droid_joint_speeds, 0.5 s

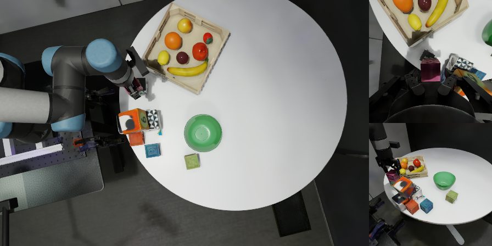R joints -192 -88 131 -133 -90 -31, 419 50 159, 0 0 -100, 33 -94 0, 77. Camera 562 -201 990, 2 8 -100, 97 -22 0

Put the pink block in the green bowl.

[0.00, 0.00, 0.01, -0.02, 0.00, 0.00, 0.70]
